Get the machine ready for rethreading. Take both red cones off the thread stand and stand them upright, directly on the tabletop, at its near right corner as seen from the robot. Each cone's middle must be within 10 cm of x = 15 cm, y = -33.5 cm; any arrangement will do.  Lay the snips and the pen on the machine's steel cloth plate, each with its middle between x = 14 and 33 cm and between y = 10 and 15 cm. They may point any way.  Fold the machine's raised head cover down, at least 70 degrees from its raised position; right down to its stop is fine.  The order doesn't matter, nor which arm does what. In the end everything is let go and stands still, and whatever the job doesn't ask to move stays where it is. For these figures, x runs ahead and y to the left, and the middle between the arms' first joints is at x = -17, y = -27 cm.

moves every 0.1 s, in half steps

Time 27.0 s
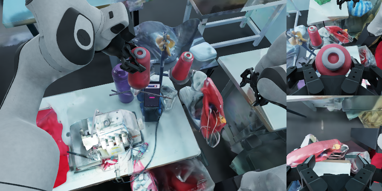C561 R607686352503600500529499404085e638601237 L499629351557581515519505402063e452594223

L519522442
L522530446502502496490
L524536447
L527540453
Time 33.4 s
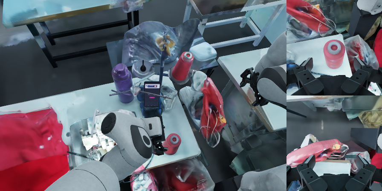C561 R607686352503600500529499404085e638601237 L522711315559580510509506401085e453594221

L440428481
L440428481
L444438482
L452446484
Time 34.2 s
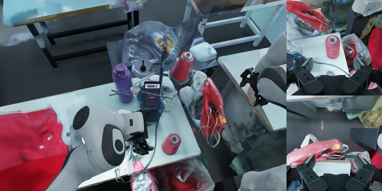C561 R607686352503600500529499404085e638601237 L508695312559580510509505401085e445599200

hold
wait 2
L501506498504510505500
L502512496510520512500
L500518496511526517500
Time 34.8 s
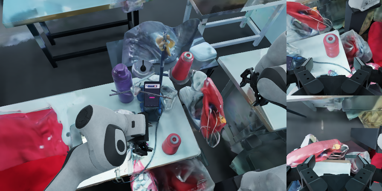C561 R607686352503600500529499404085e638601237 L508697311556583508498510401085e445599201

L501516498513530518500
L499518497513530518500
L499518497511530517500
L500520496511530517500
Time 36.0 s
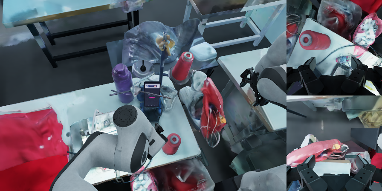C561 R607686352503600500529499404085e638601237 L509709308526597504431521431073e450596209

L501524498512530516500
L501526498514530516494
L501528498514530516500
L501528498514532516494
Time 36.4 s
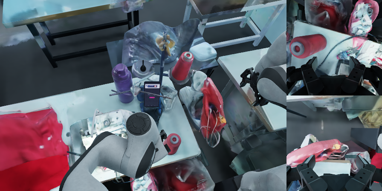C561 R607686352503600500529499404085e638601237 L509714308516598508414517451067e453595211

L499528502512530516500
L499528502511530517494
L496528503511532517500
L494528506511532517493
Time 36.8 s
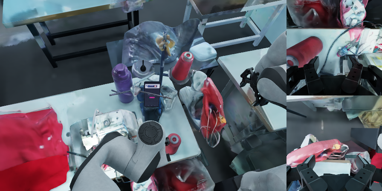C561 R607686352503600500529499404085e638601237 L509720308506599513404509475060e456594215

L490530506509530516500
L489530508507532517492
L491530509507532517500
L489532512507532517494
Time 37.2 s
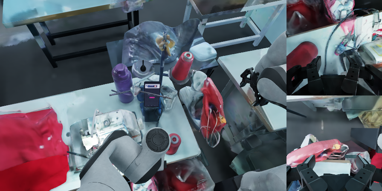C561 R607686352503600500529499404085e638601237 L507727309497598518400496503052e461594221

L489534512506532519500
L486536513502530517500
L487532516501528514500
L491524513502520510500
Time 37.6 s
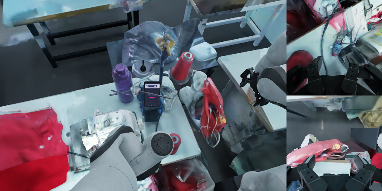C561 R607686352503600500529499404085e638601237 L504734311490597521404485524050e465594229

L493520510502512505500
L496516507503508504500
L494516506501506503500
L496516507501504503500
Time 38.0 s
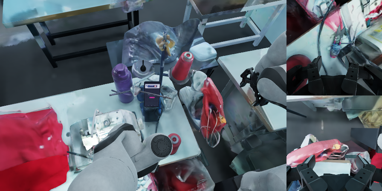C561 R607686352503600500529499404085e638601237 L503738312489597522406482530050e467594233

L499514506501504503500
L499512506501506503500
L497512505501506503500
L497508505
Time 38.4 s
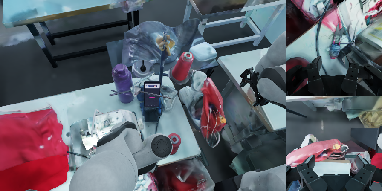C561 R607686352503600500529499404085e638601237 L503740313488597523408480534050e468595237

L498506504
hold
hold
hold
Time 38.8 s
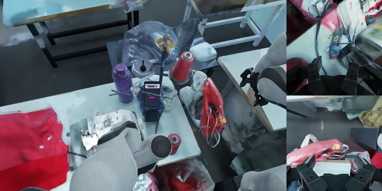C561 R607686352503600500529499404085e638601237 L502741313487597523408480534050e468595240

L496520507
L491542513
L489556517
L492548516
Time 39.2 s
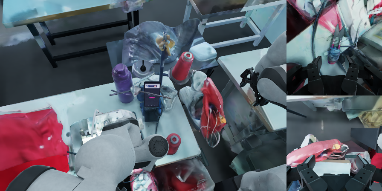C561 R607686352503600500529499404085e638601237 L501749315488597522408480534050e469598250

L495532513
L499516506
L499516506
L497516505
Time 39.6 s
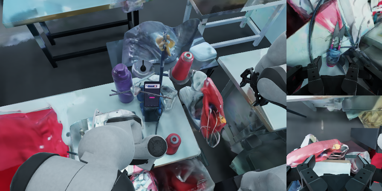C561 R607686352503600500529499404085e638601237 L500754316487596523408480534050e469600256

L497520505
L500514504
L500510504
L499512502
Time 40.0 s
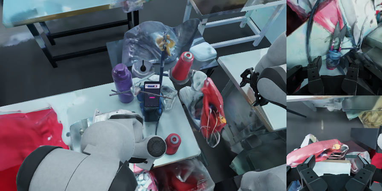C561 R607686352503600500529499404085e638601237 L500757317487597523408480534050e470602260

L498516504
L498514504
L500506504501500503460
L499500502501500503460
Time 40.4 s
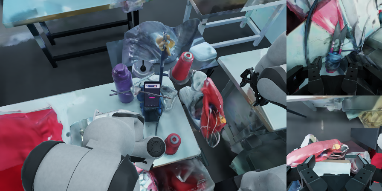C561 R607686352503600500529499404085e638601237 L499759317487596523408480534043e470603263

L501498503500500500460
L500498500500500500462
L498500499500500500466
L498500499500500500466
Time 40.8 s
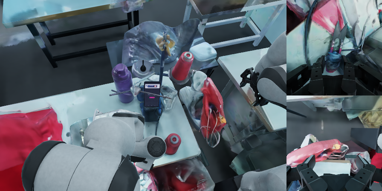C561 R607686352503600500529499404085e638601237 L499759317487596523408479534034e471603263

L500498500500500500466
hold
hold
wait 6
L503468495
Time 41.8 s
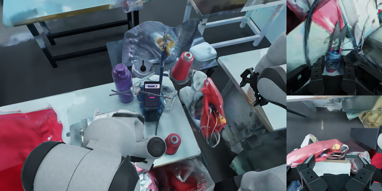C561 R607686352503600500529499404085e638601237 L499758317487596523408480534034e470602260

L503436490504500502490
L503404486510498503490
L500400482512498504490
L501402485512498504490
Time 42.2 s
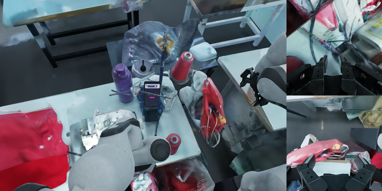C561 R607686352503600500529499404085e638601237 L500739315486594530408476531022e467595237

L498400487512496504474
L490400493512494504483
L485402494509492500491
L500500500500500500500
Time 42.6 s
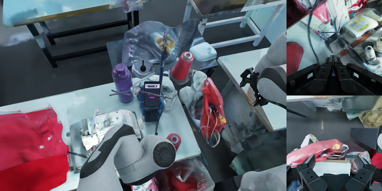C561 R607686352503600500529499404085e638601237 L499719314483591537407472526001e459595213

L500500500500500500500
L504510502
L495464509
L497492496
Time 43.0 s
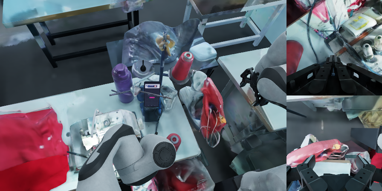C561 R607686352503600500529499404085e638601237 L499719314483591537407473525001e459595212

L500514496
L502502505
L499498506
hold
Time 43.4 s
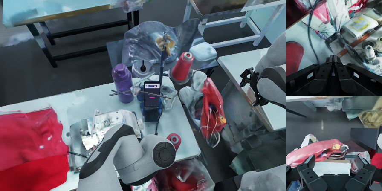C561 R607686352503600500529499404085e638601237 L499720314483592536407473525001e459595213

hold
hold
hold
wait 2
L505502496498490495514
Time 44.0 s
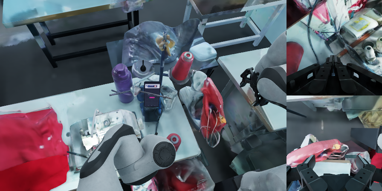C561 R607686352503600500529499404085e638601237 L499720314483592536407473524002e459595213

L506504492495482488500
L510508490492476485507
L510510490492472482500
L509512491491472484500
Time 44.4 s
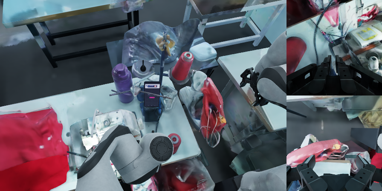C561 R607686352503600500529499404085e638601237 L500722313487595529401485506010e459594215

L509512491491472484505
L508514493491472484512
L506516492489472483511
L505518496489472483513
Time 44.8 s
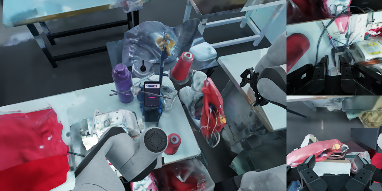C561 R607686352503600500529499404085e638601237 L501725311493598520401497485023e459594219

L504520497488472484509
L505524498490472485517
L504528497488472484511
L500532500488472484522
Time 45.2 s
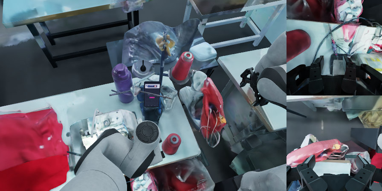C561 R607686352503600500529499404085e638601237 L501731311500599511407505463041e460594226

L499532502489474487514
L503522504493484492514
L504518502497492494506
L502516501496494495500
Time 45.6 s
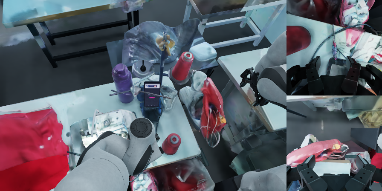C561 R607686352503600500529499404085e638601237 L501735311505600507412507453055e462594232

L497518501497496496500
L501516503497496496500
L502512501
L500514500497496496500
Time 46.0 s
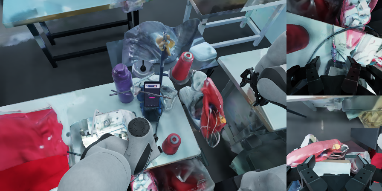C561 R607686352503600500529499404085e638601237 L500739312506600505414508450055e464594236

L501514503497496496500
L502508501
hold
hold
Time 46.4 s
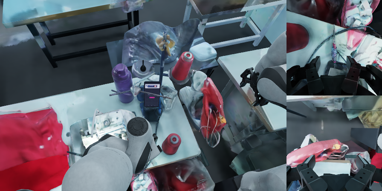C561 R607686352503600500529499404085e638601237 L501740312507600504415508448055e465595238

hold
hold
L500522500
L500546500
L501562503
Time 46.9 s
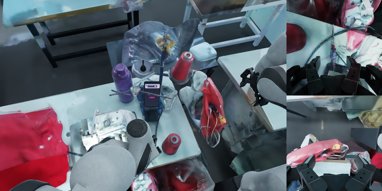C561 R607686352503600500529499404085e638601237 L500746312507600504415508448055e468596243

L504552505
L505536507
L504520505
L501518503
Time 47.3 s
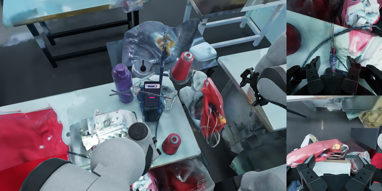C561 R607686352503600500529499404085e638601237 L501753312508600504415509448055e474599251

L501518503
L501520503
L503518504
L503514504
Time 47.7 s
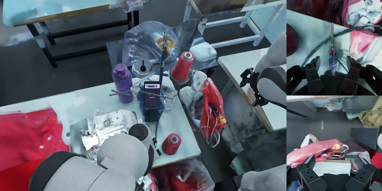C561 R607686352503600500529499404085e638601237 L501756312507600504415509448055e476600254

L501516503
L501518503
L504514502
L504506502500500500460
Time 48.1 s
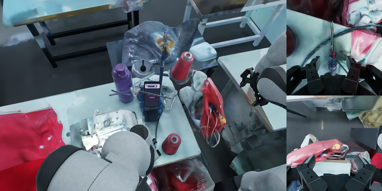C561 R607686352503600500529499404085e638601237 L501759312507600504415509448054e477602257

L501502503500500500460
L501502503500500500460
L499502502500500500460
L500502500500500500465
